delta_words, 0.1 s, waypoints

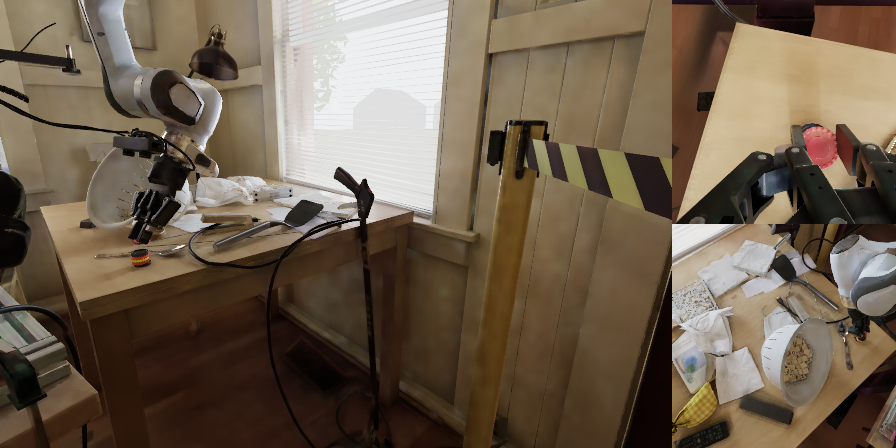R -395 222 681, -33 83 -46, -82 -1 57, 31. Camera 283, 0 28 96, 100 0 0

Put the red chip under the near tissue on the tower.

R down 6 near 1 tipaway 2 cw 1 tipright 2 close 15
